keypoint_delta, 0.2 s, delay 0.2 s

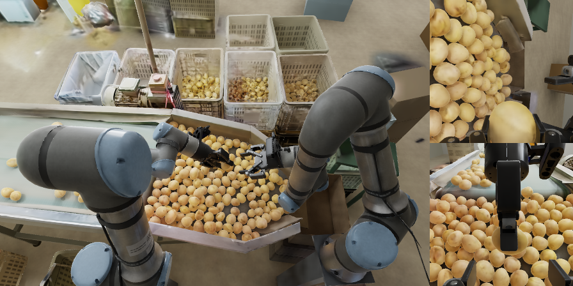R 79 869 486, -90 42 10, 12 1 99, 78. L 24 888 491, 76 64 -9, 64 -77 -8, 47. Camera 950, -2 83 56, 100 3 0

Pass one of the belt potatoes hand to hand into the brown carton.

R467510503500499495501499504 L501500499474530503525469497
